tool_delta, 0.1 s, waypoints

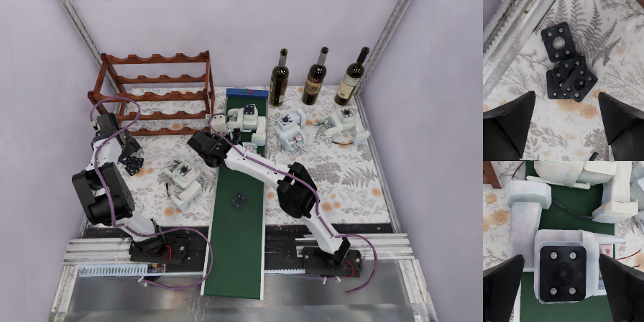R -49 850 536, 19 55 81, 97 -26 -5, 87. L -461 896 521, -37 83 42, 75 1 66, 75. Camera 987, 0 88 48, 100 0 0

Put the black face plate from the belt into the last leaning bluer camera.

R523493458501501502499 L500500500500501499500
